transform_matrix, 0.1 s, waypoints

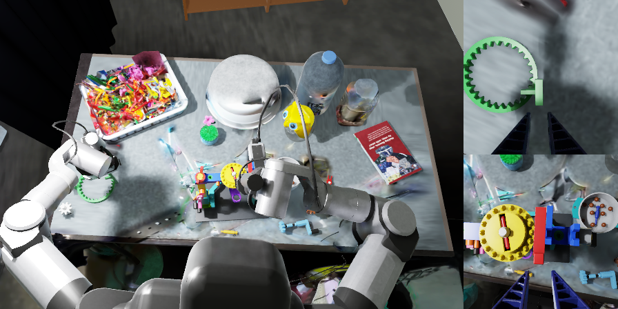R 397 -76 331, 43 13 -89, 20 -98 -5, 25. L 470 423 139, 26 12 -96, 45 -89 1, 20. Camera 39 -12 1326, 40 0 -91, 5 -100 2
right matrix: 0.882 0.198 0.428 0.397 0.155 -0.979 0.134 -0.076 0.445 -0.052 -0.894 0.331; gripper: 0.025
left matrix: 0.855 0.448 0.260 0.470 0.431 -0.894 0.124 0.423 0.288 0.006 -0.958 0.139; gripper: 0.020

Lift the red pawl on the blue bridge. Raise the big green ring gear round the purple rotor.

right matrix: 0.898 0.150 0.414 0.404 0.132 -0.989 0.072 -0.073 0.421 -0.010 -0.907 0.335; gripper: 0.024
left matrix: 0.855 0.449 0.260 0.471 0.432 -0.893 0.124 0.424 0.288 0.007 -0.958 0.139; gripper: 0.021
